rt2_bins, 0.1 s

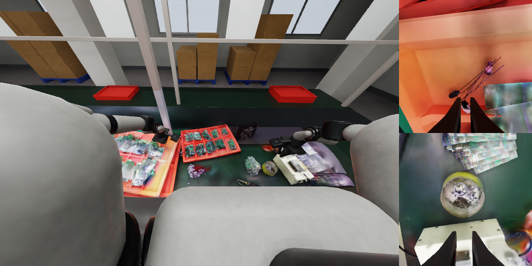R 389 -373 173, 0 10 -100, 100 2 0, 14. L 522 279 110, 14 1 -99, -96 26 -13, 8. Base. Camera 63 61 669, 70 -1 -72, 0 -100 1

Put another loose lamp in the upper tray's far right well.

0 128 128 128 128 128 128 214 127 127 121 128 129 127 249 128 128 128
